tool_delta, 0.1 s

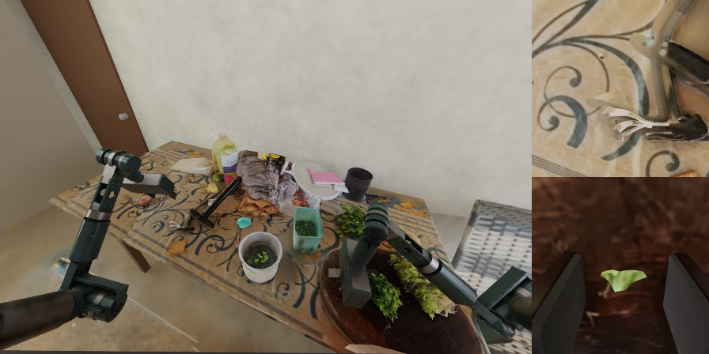R 250 611 259, 0 100 1, 24 -1 97, 33. L -407 494 554, 4 88 47, 100 0 -7, 80. Base. Camera 673, 1 58 81, 100 -2 0

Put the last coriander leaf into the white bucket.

R500501501 L500500500500500500500 B500500500
